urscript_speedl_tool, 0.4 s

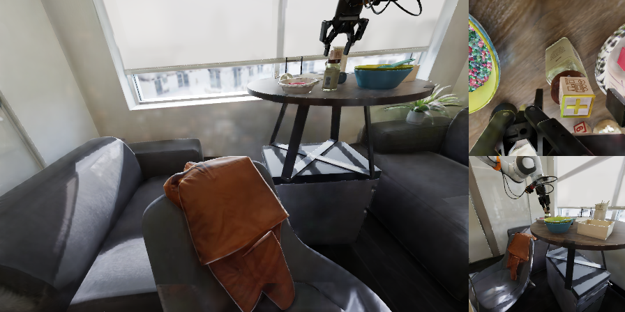R 358 18 759, -1 97 26, -100 0 -5, 68. Camera 144, -3 47 88, 100 6 0

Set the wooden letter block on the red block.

speedl(in_tool([-0.002, 0.001, 0.001, 0.00, 0.00, 0.00]), a=5)
rq_move(175)
